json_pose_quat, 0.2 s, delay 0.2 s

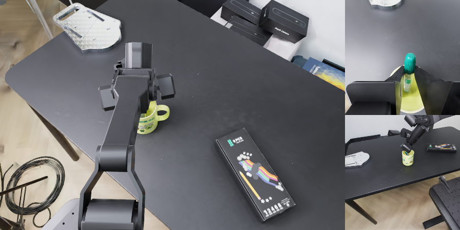R 454 361 123, 36 45 -82, 78 -63 0, 14. Camera 149 5 774, 41 31 -86, 61 -79 0
{"arm": {"position": [0.454, 0.361, 0.123], "rotation": [0.130, -0.860, -0.412, -0.271], "gripper": 0.014}}

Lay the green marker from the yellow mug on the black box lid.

{"arm": {"position": [0.462, 0.369, 0.192], "rotation": [0.131, -0.840, -0.418, -0.320], "gripper": 0.000}}
